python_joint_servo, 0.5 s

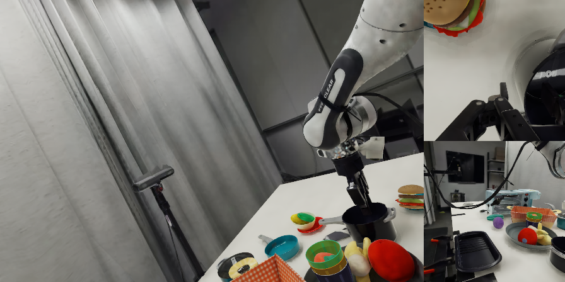R joints -21 38 -11 -93 11 129 -40, 597 -334 68, -1 5 -100, -6 100 5, 44. Camera 341 446 471, 65 -75 -5, -70 -57 -43
arm.servo_j([-0.366, 0.663, -0.184, -1.619, 0.200, 2.249, -0.701])
arm.gripper.move(0.044)

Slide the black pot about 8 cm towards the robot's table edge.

arm.servo_j([-0.366, 0.669, -0.184, -1.619, 0.201, 2.262, -0.704])
arm.gripper.move(0.040)
